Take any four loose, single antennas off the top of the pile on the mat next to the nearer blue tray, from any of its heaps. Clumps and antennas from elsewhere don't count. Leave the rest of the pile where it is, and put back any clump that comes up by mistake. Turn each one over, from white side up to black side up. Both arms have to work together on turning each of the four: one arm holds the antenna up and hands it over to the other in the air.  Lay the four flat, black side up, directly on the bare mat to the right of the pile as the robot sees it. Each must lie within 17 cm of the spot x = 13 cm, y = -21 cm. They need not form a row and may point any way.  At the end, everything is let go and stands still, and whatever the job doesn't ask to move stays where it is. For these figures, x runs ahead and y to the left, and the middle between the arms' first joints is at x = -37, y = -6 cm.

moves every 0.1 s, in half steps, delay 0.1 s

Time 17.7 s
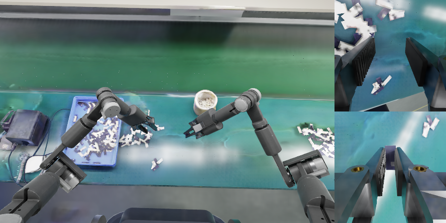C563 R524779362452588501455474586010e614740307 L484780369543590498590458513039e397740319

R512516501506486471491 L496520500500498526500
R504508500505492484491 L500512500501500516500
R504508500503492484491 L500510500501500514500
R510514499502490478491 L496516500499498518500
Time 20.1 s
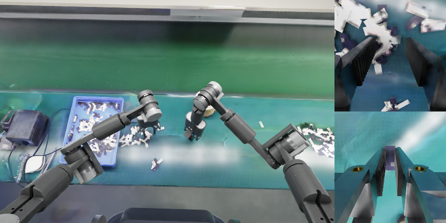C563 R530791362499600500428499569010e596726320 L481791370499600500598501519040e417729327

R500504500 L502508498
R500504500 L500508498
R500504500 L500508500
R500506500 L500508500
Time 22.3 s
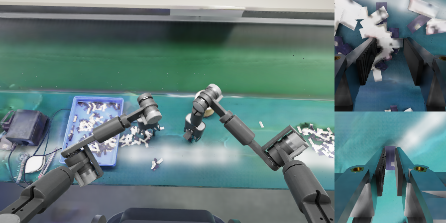C563 R530795362499600500428499570010e597728319 L481796369500600500598500519033e417731325

R500500500500500500511 L500502500500500500470
R500500500500500500505 L500500500500500500470
R500498500500500500505 L500500500500500500470
hold
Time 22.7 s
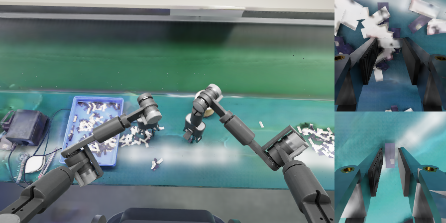C563 R530795362499600500428499570019e597728319 L481796369499600500598500519031e417731325

R500492500 L500494500
R500488500 L502488500
R500482500 L502482500
R500476500 L500476500
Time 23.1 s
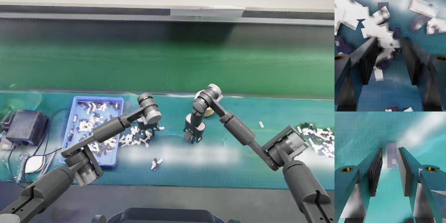C563 R531794362500600500428500570020e596727319 L481795369499600500598501519031e417731325

R498472502 L500472502
R498472502 L502472502
R500484502 L500484502
R500494502 L502494502
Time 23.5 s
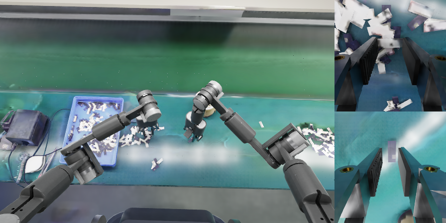C563 R531789362500600500428500570020e596726320 L480790369499600500598501519031e417729326

hold
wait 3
R492492501499506514500 L502490500499502488490
R482486501500514528500 L506482498498504474490
R488486503499518532500 L506480500500502470490
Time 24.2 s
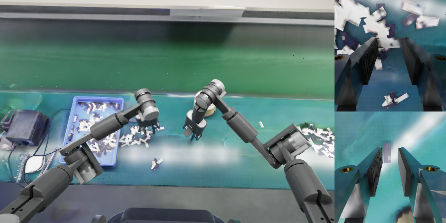C563 R528787362492600501430494572020e599726319 L482788369506600500598495517031e415730326

R490486501497518532500 L508482499500502472490
R490486501497518532500 L510482497500504472490
R488486501497518532500 L510484497500504472490e449520486
R490486501494516531500 L510484497500504472490e451522484
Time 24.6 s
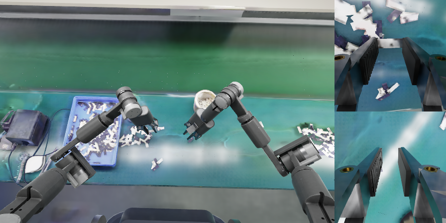C563 R524783363468595501443480580020e608734314 L485783369527596499595473514031e406735323

R490486501492516531500 L508486499502504472490
R488484503493516533500 L512486497500502472490
R488486503493516533500 L512486495500502472490
R488488501490516531500 L514486495502502472490
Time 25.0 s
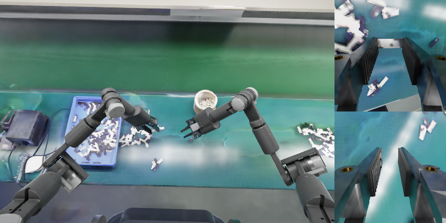C563 R521778364447585502459472587020e613741307 L489780368547588498588454511031e398740318

R488486501488514531500 L512488495500502472490
R486486499489514533500 L514488495500504472490
R486486501489514533500 L514486497502502472490
R488488499487512533500 L514486495502502472490
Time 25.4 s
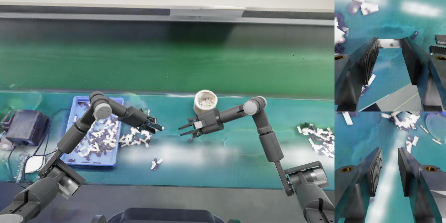C563 R517774364428570503475471592020e616748298 L493776367565576497576436508031e393746312

R486486501487510533500 L514488495500502472490
R486486501487510533500 L514486495500502472490
R484486499484510531500 L514486495502502472490
R482488499484508531500 L514486497502502472490
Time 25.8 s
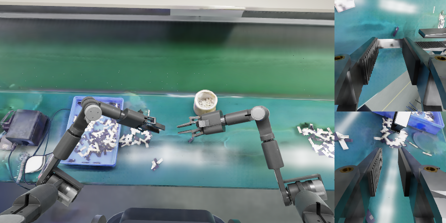C563 R515770365414551503489475596020e614754291 L496772366579561497561421504031e391752305

R480486502485508533500 L516486497502502472490
R480486500483508534500 L516484497502500472490
R480486498483506534500 L514482495500500472490
R480486500483504534500 L512482495500500470490
